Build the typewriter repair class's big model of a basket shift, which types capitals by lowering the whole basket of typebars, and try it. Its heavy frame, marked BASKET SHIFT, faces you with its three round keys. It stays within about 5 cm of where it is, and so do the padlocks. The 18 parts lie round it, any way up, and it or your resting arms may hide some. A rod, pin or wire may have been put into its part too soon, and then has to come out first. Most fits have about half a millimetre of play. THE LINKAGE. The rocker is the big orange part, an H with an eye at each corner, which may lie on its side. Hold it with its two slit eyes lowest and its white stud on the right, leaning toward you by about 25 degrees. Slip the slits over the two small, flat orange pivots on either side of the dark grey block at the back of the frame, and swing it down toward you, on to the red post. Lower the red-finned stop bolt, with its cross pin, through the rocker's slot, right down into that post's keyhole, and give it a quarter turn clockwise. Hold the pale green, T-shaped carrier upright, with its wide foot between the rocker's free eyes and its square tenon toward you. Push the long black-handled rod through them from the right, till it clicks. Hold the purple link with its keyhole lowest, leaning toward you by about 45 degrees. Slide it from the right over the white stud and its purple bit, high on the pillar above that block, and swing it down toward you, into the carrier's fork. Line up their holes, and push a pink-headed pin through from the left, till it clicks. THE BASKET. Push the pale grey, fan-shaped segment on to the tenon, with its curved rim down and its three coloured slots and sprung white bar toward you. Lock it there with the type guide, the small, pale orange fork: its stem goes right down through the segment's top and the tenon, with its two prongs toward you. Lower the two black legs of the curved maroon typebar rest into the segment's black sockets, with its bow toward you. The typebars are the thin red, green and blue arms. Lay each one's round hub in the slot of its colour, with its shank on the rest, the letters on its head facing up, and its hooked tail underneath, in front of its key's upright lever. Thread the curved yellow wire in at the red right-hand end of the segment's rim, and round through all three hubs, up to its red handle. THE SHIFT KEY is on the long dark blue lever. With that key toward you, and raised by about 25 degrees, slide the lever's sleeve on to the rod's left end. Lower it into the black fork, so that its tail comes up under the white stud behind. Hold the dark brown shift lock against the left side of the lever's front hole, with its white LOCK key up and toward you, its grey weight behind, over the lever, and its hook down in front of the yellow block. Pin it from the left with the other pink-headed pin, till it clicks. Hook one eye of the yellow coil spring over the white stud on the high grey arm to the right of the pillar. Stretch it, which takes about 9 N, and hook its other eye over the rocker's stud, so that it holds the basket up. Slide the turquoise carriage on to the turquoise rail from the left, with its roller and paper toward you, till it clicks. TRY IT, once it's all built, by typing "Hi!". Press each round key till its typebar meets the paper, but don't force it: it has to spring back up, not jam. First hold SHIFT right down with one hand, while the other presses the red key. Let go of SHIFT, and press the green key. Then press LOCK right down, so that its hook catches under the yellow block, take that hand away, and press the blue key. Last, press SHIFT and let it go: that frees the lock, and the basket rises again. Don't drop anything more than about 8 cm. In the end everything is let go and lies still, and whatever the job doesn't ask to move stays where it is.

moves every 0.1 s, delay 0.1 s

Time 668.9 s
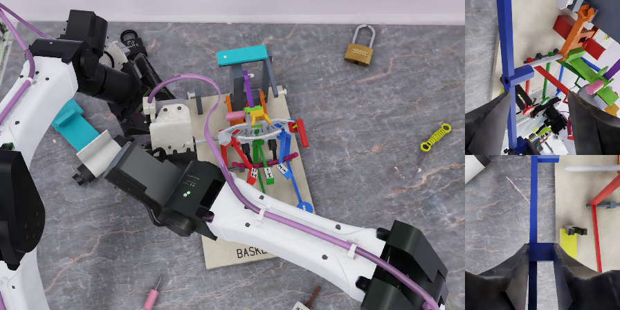C565 R471682325486570570599504516024 L466687355561578516566439544060

R512522487491498492490
R513524486491498492490
R513524486490498492490
R514525486490498492490
R514524486490498492490
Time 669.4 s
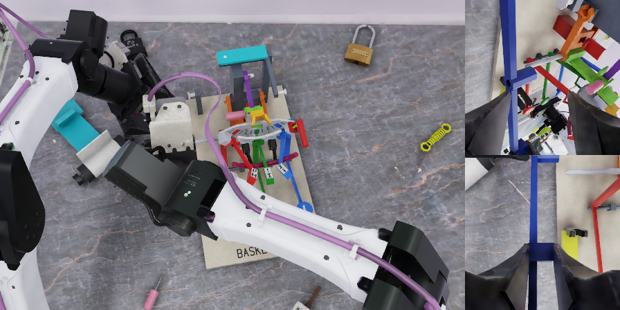C565 R471681325486569571599504516024 L466687355561578516566439544060

R512524486491497492490
R512522488492498493490
R510518491494499494490
R506512495496499496490
R503506499
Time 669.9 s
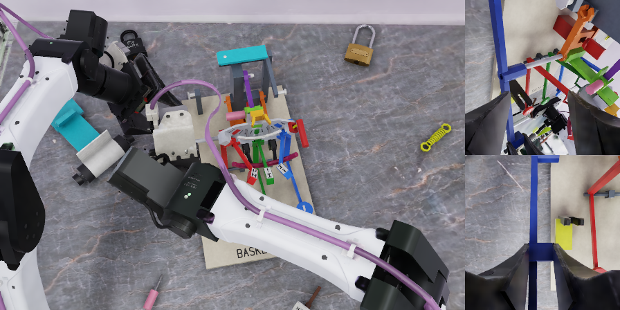C565 R474686321489575565598500518024 L466687355561578516566439544060

R501504501
R500503502
R500502502
R500501502
R499502502
R499502502
R499501502
R499501501
R499502501
R499501501
R499501501
R499501501
hold
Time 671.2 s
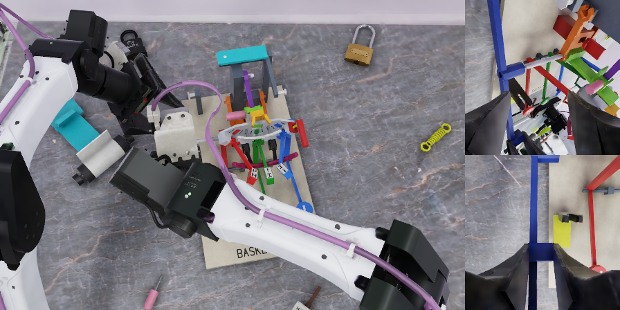C565 R475687321489576564598499518024 L466687355561578516566439544060

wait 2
R499498501
R500498501
R497499501503500501490
R494499500506500501490
R494500500506500501490
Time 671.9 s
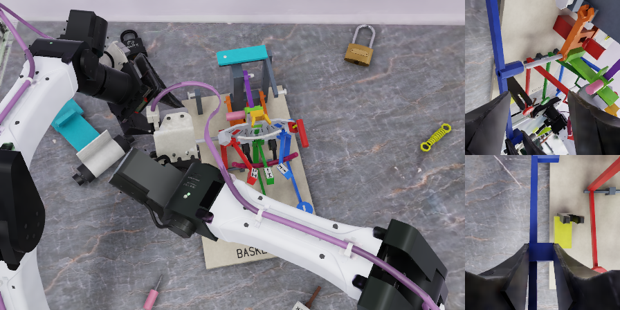C565 R474687322489575565598500517024 L466687355561578516566439544060

R498500501505500500490
R500498501503500500490
R501498499
R503497498
R503498498
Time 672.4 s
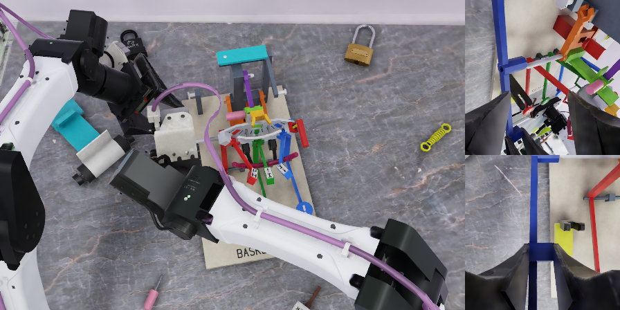C565 R474688323489573568599500516024 L466687355561578516566439544060

R502497498
R502496498
R502495497
R502495498
R502495498
R502495498
R502495498
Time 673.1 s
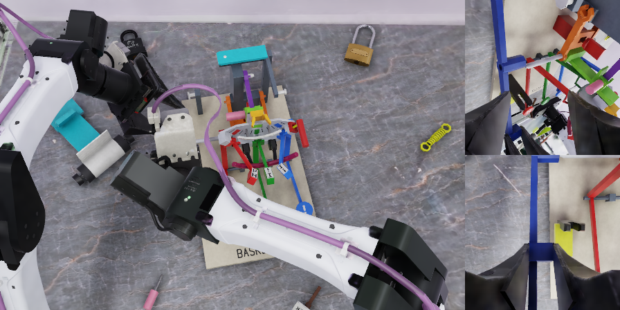C565 R474688323489573568599499516024 L466687355561578516566439544060

R502495498
R502494499
R501493499
R500493499
R500494499
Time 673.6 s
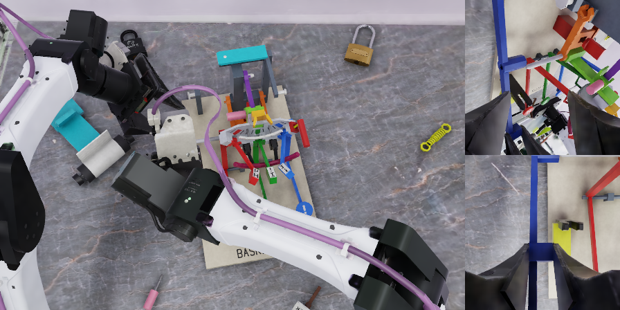C565 R475689323490573568599498517024 L466687355561578516566439544060

R500495500
R500495500
R500495500
R499496500
R499496500
R499496501
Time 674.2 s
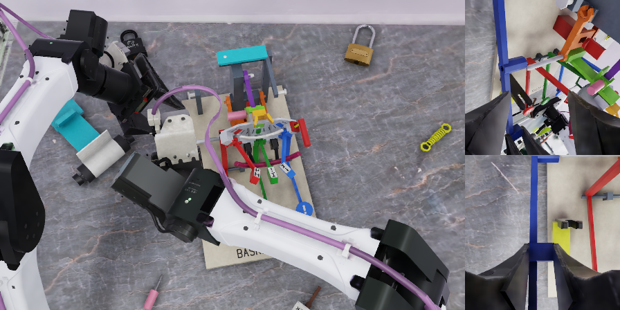C565 R475688322490573568599498517024 L466687355561578516566439544060

R500497501
R499498501
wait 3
R499503501500500499490
R499507502499500498490
R499509502
R499507502
R499505502
R499504502
R499502502500500499490
R499501502
R500500502500500500490
R499499502
R499498502
R499498502
R499498502
R499498502
R499498502
R499498502
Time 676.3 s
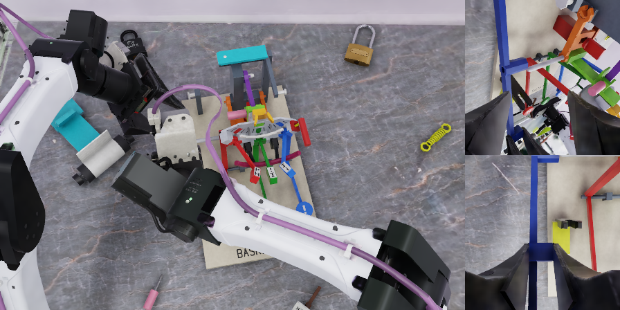C565 R475688322489573568599499517024 L466687355561578516566439544060

R499498502
R499500502
R499501502
R499502502
R498502501
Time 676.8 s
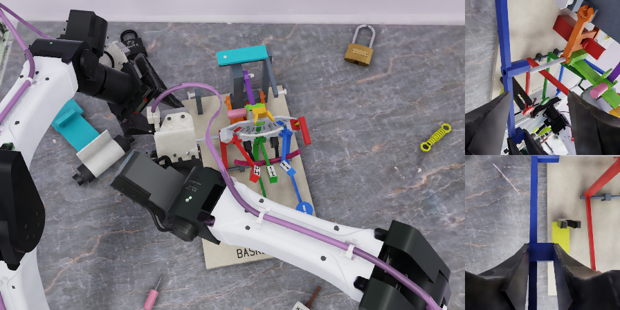C565 R475686322489573568599499517024 L466687355561578516566439544060

R498502501
R498502501
R499502501
R498503501
R498502501
R498502501
R499502501
R499503500
R499503500
R499503500
R499503501
R499503501
R499503500
R499503500
R499502500
R501503500
R502504498
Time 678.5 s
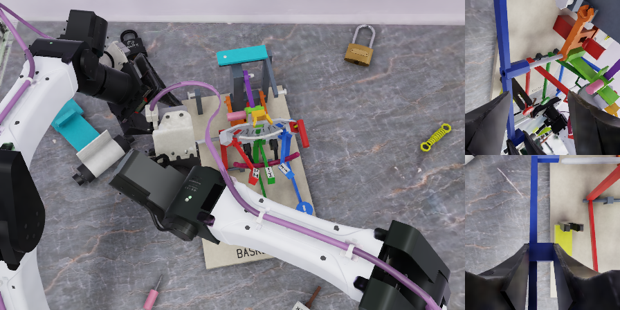C565 R474686323488572569599500517024 L466687355561577516566439544060

R503505497
R503505497
R502504496499500499490
R501503494
R502503494
R503503494
R503503494
R503503494
R503503494
R503503495
R503503495
R503503495
R503502496
R503501498
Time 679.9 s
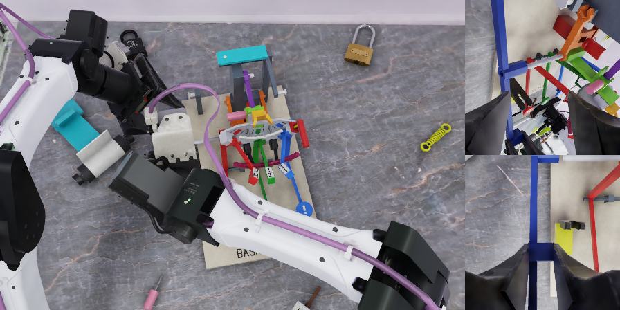C565 R474687322489572568598499518024 L466687355561577516566439544060

R502499500
R501498500
R500496501
R500496501
R500496501
R500496501
R500496501
R500496501
R500496501
R500497501
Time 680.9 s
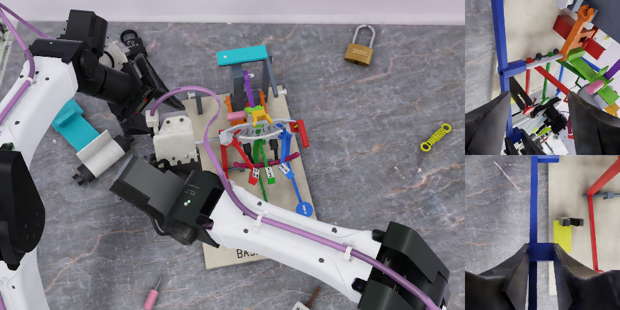C565 R474687322489572568599499517024 L466687355561577516566439544060

R500498501
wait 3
R501500502
R502500503
R502500502
R502500501
R502500501
R502501501
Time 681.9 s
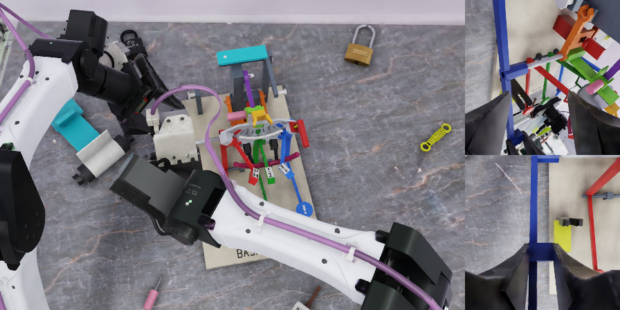C565 R474686321489572568599499517024 L466687355561577516566439544060

R503502501
R503503501
R504502502
R504501503
R505501503
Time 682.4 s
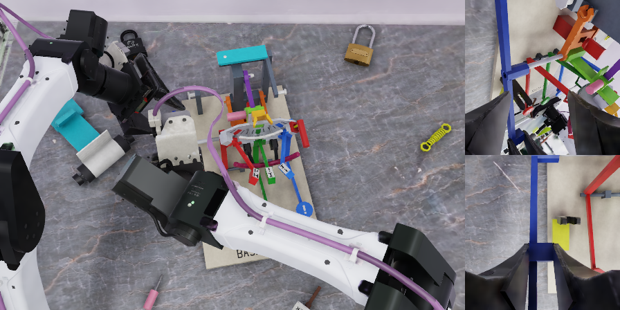C565 R475686321489572568599499517024 L466687355561577516566439544060

R505501503
R503501503
R502501502
R502501501
hold
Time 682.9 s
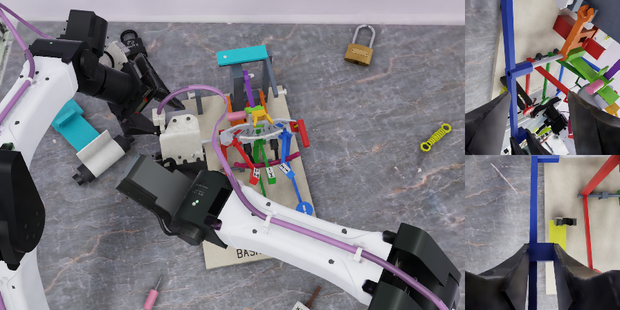C565 R476686322489572569599499516024 L466687355561577516566439544060

hold
hold
hold
hold
R498500500
